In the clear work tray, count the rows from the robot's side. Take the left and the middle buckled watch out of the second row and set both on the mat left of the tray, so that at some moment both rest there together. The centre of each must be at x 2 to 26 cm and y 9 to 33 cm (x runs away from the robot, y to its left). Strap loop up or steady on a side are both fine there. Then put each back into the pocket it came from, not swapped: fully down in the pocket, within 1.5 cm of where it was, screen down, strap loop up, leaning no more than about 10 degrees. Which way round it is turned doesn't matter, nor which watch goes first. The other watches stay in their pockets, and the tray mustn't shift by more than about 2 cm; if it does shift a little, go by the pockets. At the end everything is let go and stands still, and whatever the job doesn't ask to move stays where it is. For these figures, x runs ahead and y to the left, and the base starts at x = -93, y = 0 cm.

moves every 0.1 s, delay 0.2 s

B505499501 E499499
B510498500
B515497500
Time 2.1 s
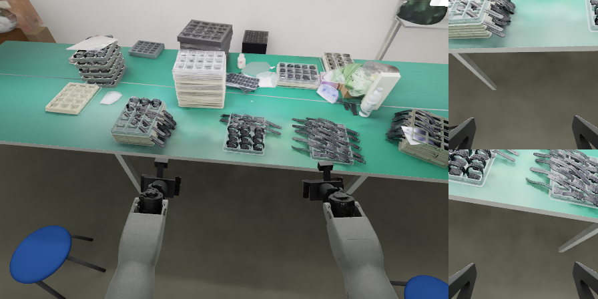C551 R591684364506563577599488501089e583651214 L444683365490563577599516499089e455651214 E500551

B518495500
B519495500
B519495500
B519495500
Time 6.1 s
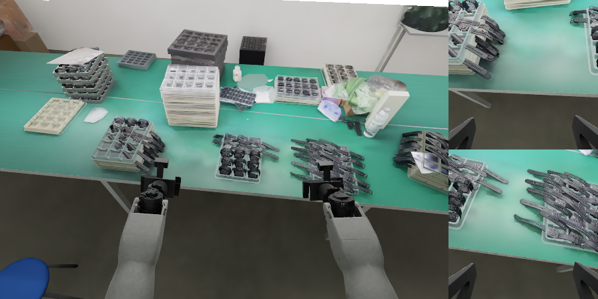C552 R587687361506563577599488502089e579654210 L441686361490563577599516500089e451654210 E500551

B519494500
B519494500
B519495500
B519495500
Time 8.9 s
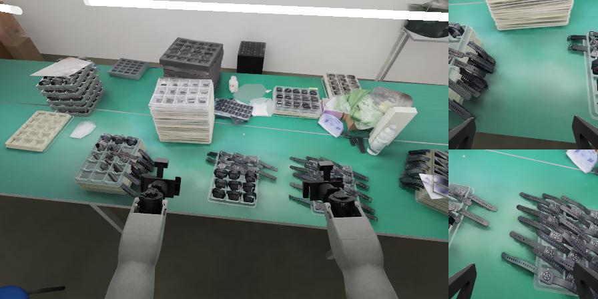C552 R588688363507563577599488500089e578655213 L442687365491563577599516498089e450655215 E500551

B519495500
B519495500
B519495500
B519495500
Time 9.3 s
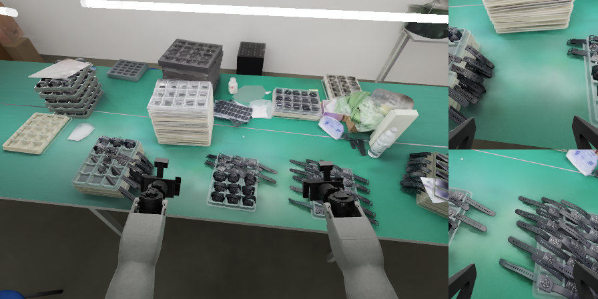C551 R588683358507563577599488500089e577650207 L442682360492563578599516498089e450650209 E500551

B519494500
B519494500
B519494500
B520495500
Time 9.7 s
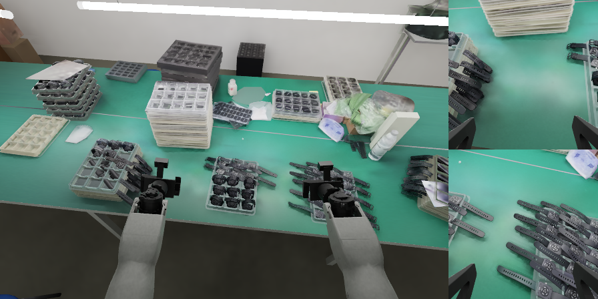C551 R586680361508563577599488500089e575647210 L439679363492563578599516498089e447647213 E500551

B520495500
B520495500
B519495500
B519495500
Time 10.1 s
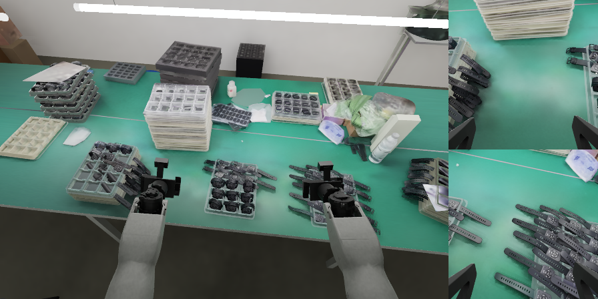C551 R590687364506563577599488502089e583654213 L444686363490563577599516500089e455654212 E500551

B519495500
B519495500
B519495500
B519495500
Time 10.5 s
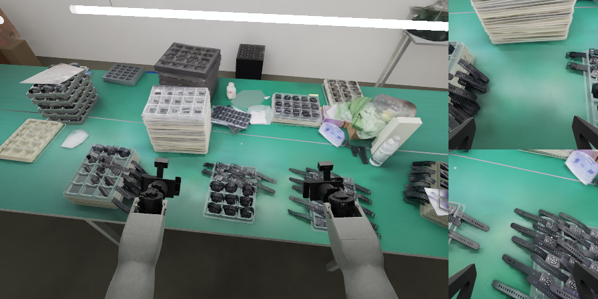C551 R589686360507563577599488500089e578653209 L442685362492563577599516498089e451653211 E500551

B519495500
B519495500
B520495500
B520495500
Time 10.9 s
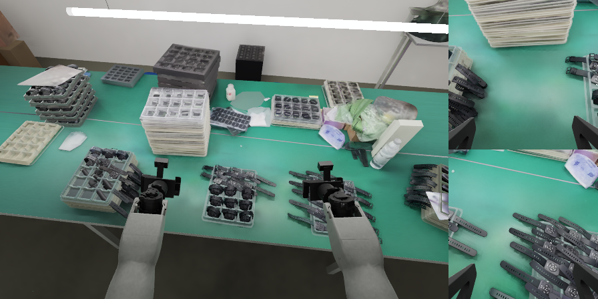C551 R589684363507563577599488500089e579651212 L442683365491563577599516498089e451651214 E500551

B520495500
B519494500
B519494500
B519494500
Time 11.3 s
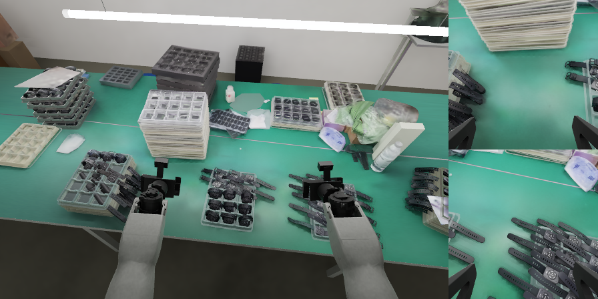C552 R591688357507563577599488500089e580655206 L444687359492563577599516498089e453655208 E500551

B519495500
B519495500
B519495500
B514496500
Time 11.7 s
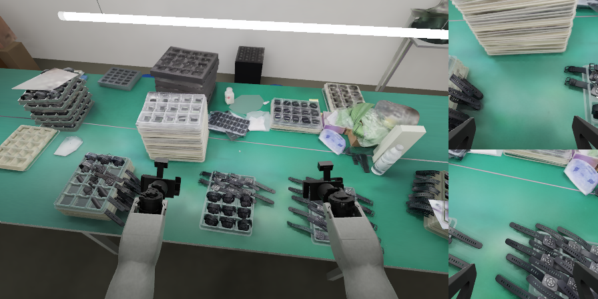C551 R589687360507563577599488501089e580654209 L443685361491563577599516499089e453654210 E500551

B510497500
B505498500
hold
hold
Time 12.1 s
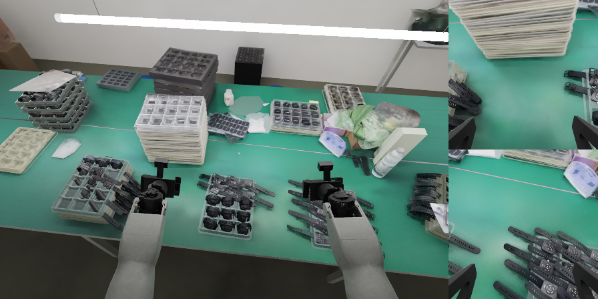C551 R590684359507563577599488500089e581652208 L444683361491563577599516498089e453651210 E500551

hold
L509505499497506503500
L518510499494512505500
L527515498490520509491
L526518499488523511491
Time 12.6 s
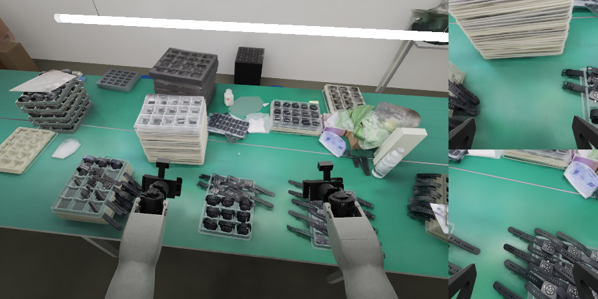C551 R590684359507563577599488500089e581652208 L448684360494564576598517493089e450651211 E500551

L525519500488524513490
L524518501488524513495
L524517502488524512492
L523516503488523512495
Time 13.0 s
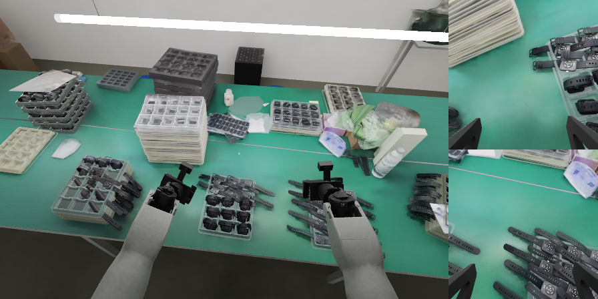C551 R590684359507563577599488500089e581652208 L463692358509576564587525458077e435648218 E500551

L521515506489523513492
L524515506489524513494
L526515505488525513491
L529517505487526513494e501480557
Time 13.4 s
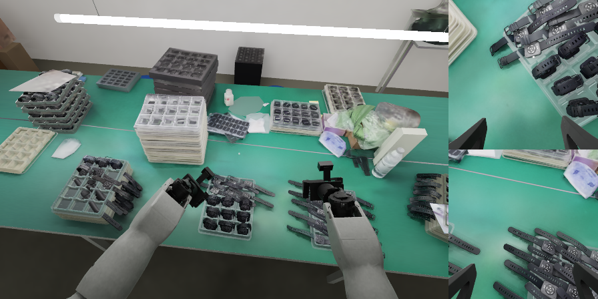C551 R590684359507563577599488500089e581652208 L476700356516587546564526428067e423641233 E500551

L532518506487528514492e510480560
L536519506486530514495e520480562
L541518505485531514492e529479563
L544518505485532514494e540479563
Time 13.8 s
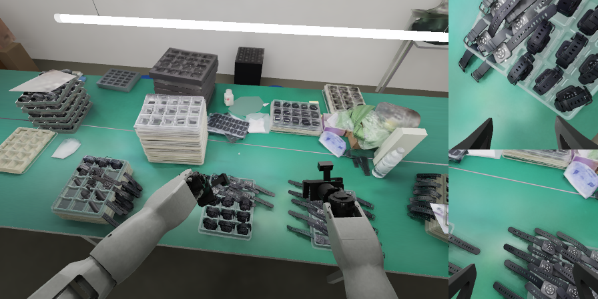C551 R590684359507563577599488500089e581652208 L486707355514595527537521409056e423635250 E500551

L541518506486531514492e545480559
L537518507487529513495e550481553
L528520506491520509500e546489536
L521522505496511505500e539497519
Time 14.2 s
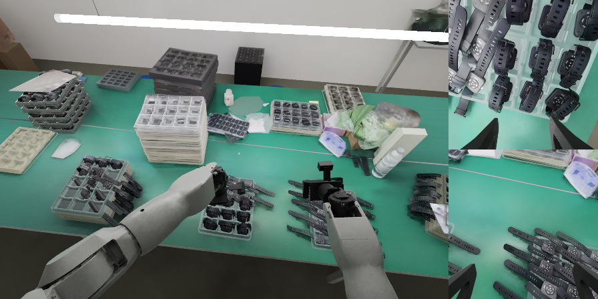C551 R590684359507563577599488500089e581652208 L499715354506600507501507400046e433630266 E500551

L510522501499503502500
L500527493
L495522493
L497515496
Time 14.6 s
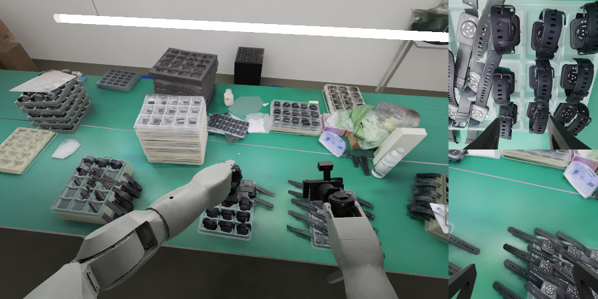C551 R590684359507563577599488500089e581652208 L507721356501600501486501401044e446628274 E500551

L500507498
L502503499
hold
hold
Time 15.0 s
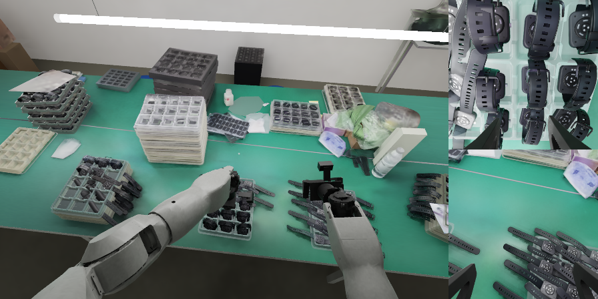C551 R590684359507563577599488500089e581652208 L506727354500600500487500401044e447629273 E500551

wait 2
L500511496
L500521491
L501525489
L501527486
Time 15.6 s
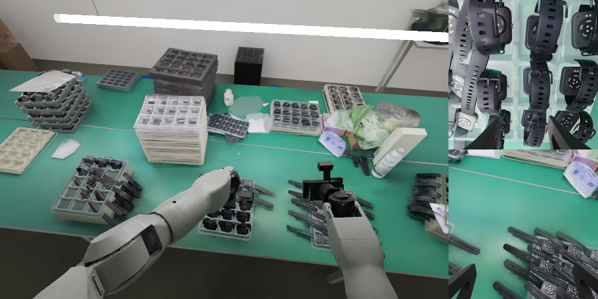C551 R590684359507563577599488500089e581652208 L506728354500600501487501401044e448630273 E500551

L501520490
L501513495
L501506498499500500467
L501502499499500500467
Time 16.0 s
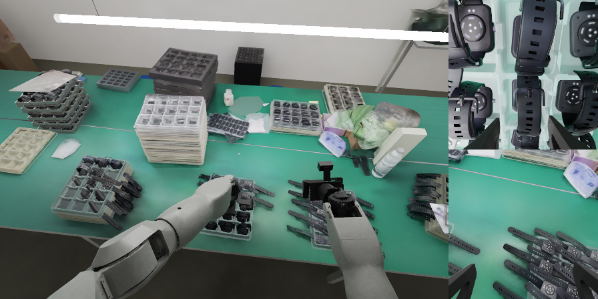C551 R590684359507563577599488500089e581652208 L506737350500600500487500401044e452632271 E500551

L501500500500500500480
L500500500500500500492
L500499500500500500493
L500499500500500500493
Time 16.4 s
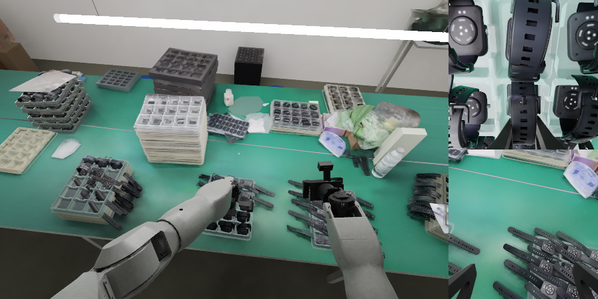C551 R590684359507563577599488500089e581652208 L506739350500600500487500401019e453632270 E500551

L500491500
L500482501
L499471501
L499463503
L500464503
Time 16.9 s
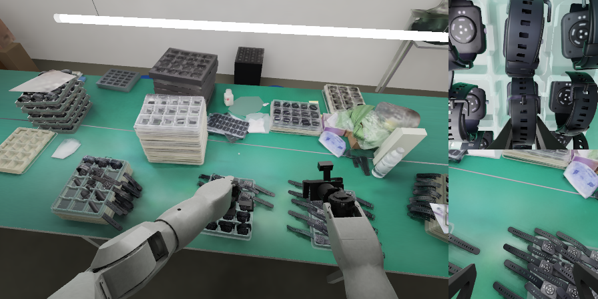C551 R590684359507563577599488500089e581652208 L506735349499600499487499401019e450632270 E500551

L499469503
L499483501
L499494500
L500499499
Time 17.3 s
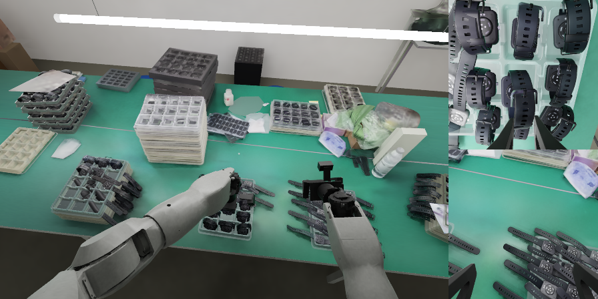C551 R590684359507563577599488500089e581652208 L506723350500600499487499401015e443630271 E500551

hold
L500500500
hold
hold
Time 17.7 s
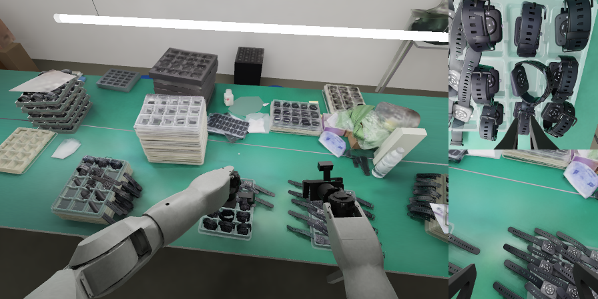C551 R590684359507563577599488500089e581652208 L506722350500600500487500401011e442629272 E500551

hold
L488499504500504500512
L477498508500508500512
L463498512500511500524
L457497517501511501518
L466506513501508501514
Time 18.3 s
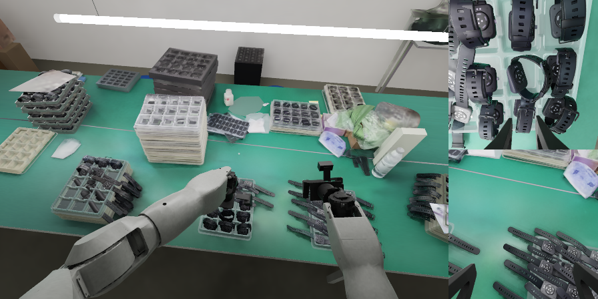C551 R590684359507563577599488500089e581652208 L502723351500600499479499402025e440628272 E500551

L477516506500504501505
L490521499
L498523493
L502518494
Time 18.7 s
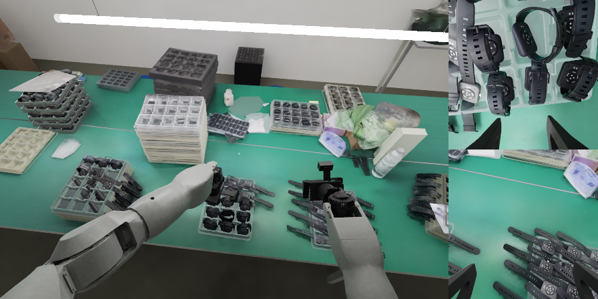C551 R590684359507563577599488500089e581652208 L490724357500600501470501405042e435626273 E500551

L502512496
L500506498
L499503500
L498502500
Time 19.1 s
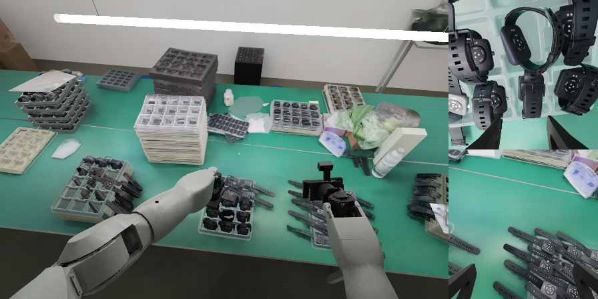C551 R590684359507563577599488500089e581652208 L491729354500600500469500405042e437627272 E500551

L499502500
L499502500
hold
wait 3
L499509497500502500500
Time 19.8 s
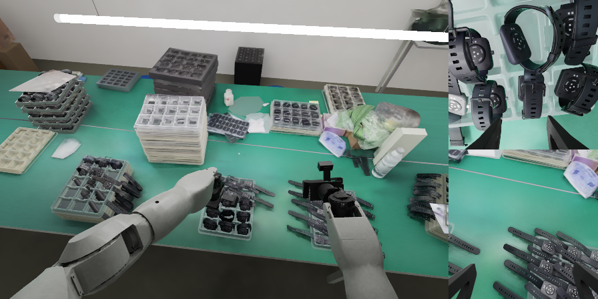C551 R590684359507563577599488500089e581652208 L490730355500600500469500405042e438628272 E500551

L498517494500503500500
L497521492
L499521491
L500516494
L501511497
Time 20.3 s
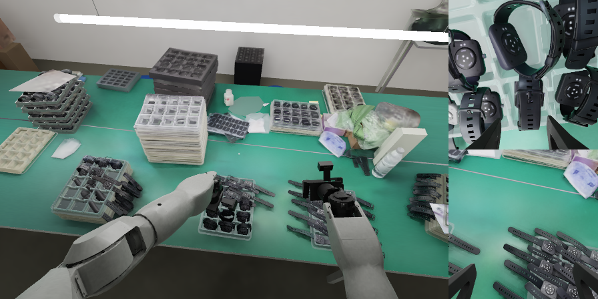C551 R590684359507563577599488500089e581652208 L489736353500600500467500406042e440629272 E500551

L501505499500500500469
L500501500500500500469
L500500499500500500481
L500500499500500500492
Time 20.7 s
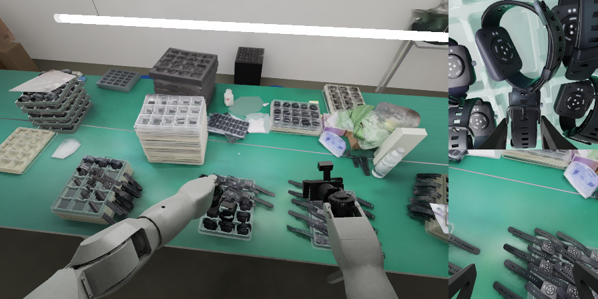C551 R590684359507563577599488500089e581652208 L490739352500600500467500406025e442630271 E500551

L500500500500500500493
L500500499500500500493
L498493500
L496485500
L494473501
L493464502
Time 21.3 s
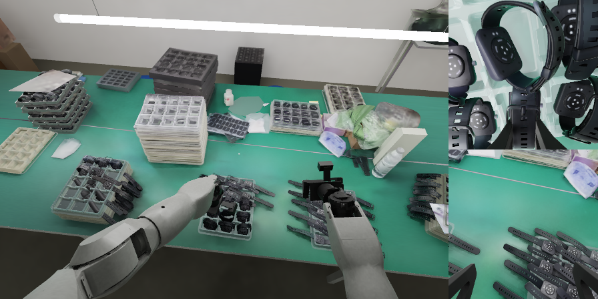C551 R590684359507563577599488500089e581652208 L490738352500600500467500406019e441629271 E500551

L494463502
L496466504
L499479505
L501490504
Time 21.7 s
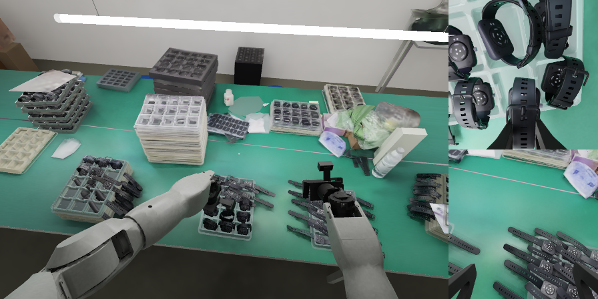C551 R590684359507563577599488500089e581652208 L487728350499600499467499406019e432627270 E500551

L501497502
L502497501
L502498500
L502498500
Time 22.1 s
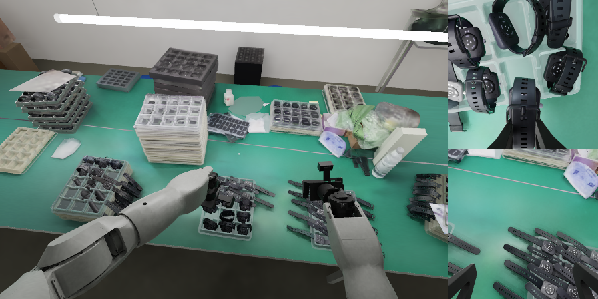C551 R590684359507563577599488500089e581652208 L486724352499600500467500406019e429626271 E500551

L502498500
hold
hold
hold
hold
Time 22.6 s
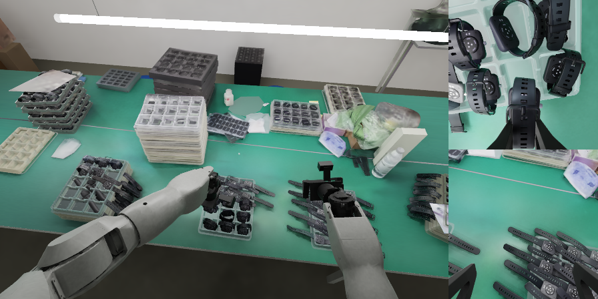C551 R590684359507563577599488500089e581652208 L487724352499600500467500406019e429626270 E500551

L486500498500499500490
L471500496500497500490
L449500493500494500504
L434502490500493501500
L430503487500492502500
L431503487500493502500
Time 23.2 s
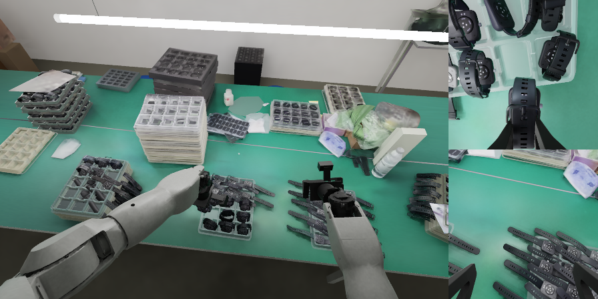C551 R590684359507563577599488500089e581652208 L477722351501600500471500404018e422624267 E500551

L438506488500493501500
L442509489500492500500
L456521489500495500500
L467531488
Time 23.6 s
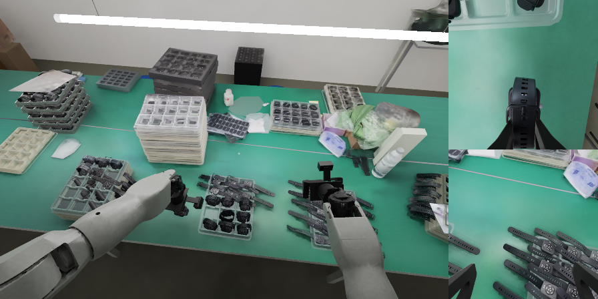C551 R590684359507563577599488500089e581652208 L453723347500600500482500402018e409622260 E500551

L483535491
L494534491
L501526495
L502520497
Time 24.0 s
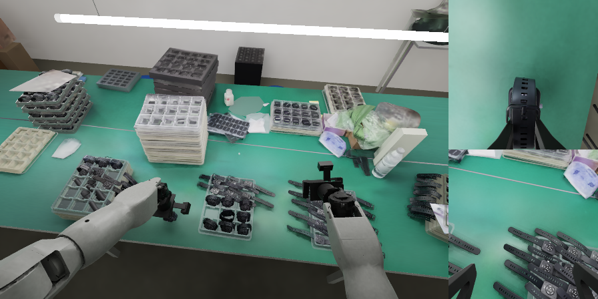C551 R590684359507563577599488500089e581652208 L442732344500600501485501401018e407623256 E500551

L498514498
L496510499
L495506500500500501526
L496505500500500501526
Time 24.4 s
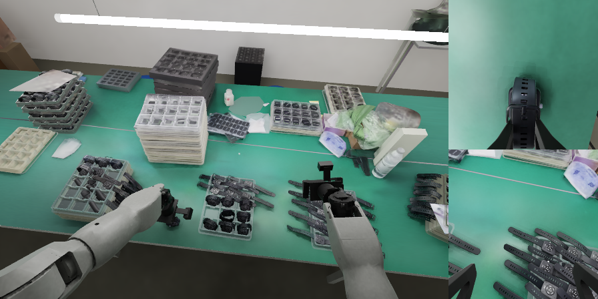C551 R590684359507563577599488500089e581652208 L444739342501600500484500401018e411626256 E500551

L496503500500500501518
L496503500
L496503500
L496503499
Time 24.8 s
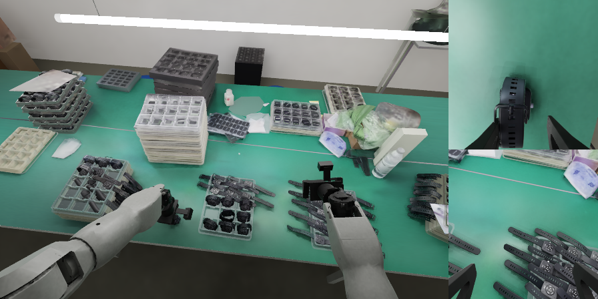C551 R590684359507563577599488500089e581652208 L444739342500600500484500401043e411626256 E500551

L497502500
L497501500
L498501500
hold
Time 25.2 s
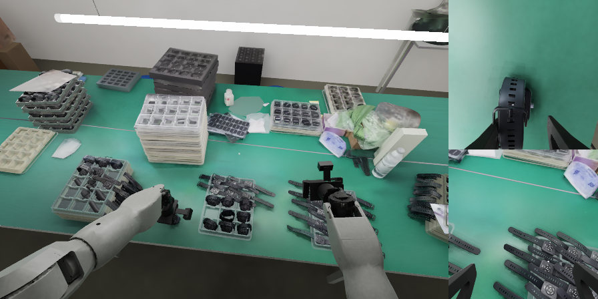C551 R590684359507563577599488500089e581652208 L443740342500600500484500401043e412626257 E500551

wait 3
L500485500
L500471499
L508459500501495498500
L515456502503490496500
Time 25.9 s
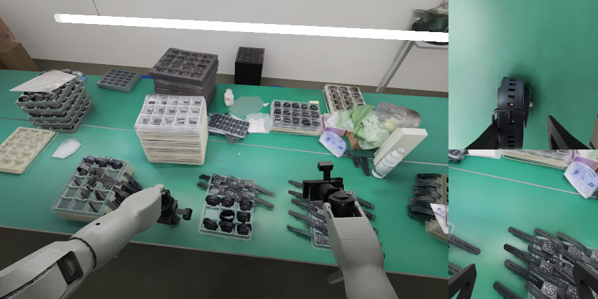C551 R590684359507563577599488500089e581652208 L443738341499600499484499401043e410625256 E500551

L532472498504481493508
L544489494505475491508
L553504486504473490510
L560507481503475489506
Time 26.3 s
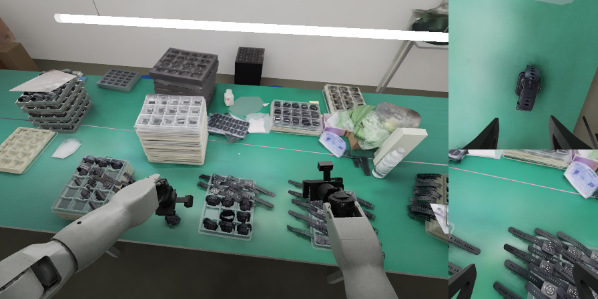C551 R590684359507563577599488500089e581652208 L447723346504600506506506400048e405623252 E500551

L560503485504474489508
L557500489504473489506
L557501488504473489509
L560502486504474488506
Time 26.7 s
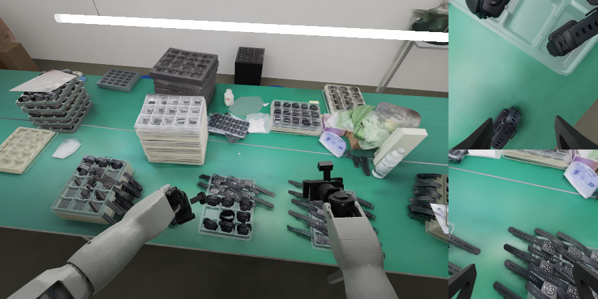C551 R590684359507563577599488500089e581652208 L465725343511598517545510411058e414634242 E500551

L563502484504473488509e572537452
L563501485504472487506e585533450
L561499489505470488508e594528451
L561499490506467487505e605522450
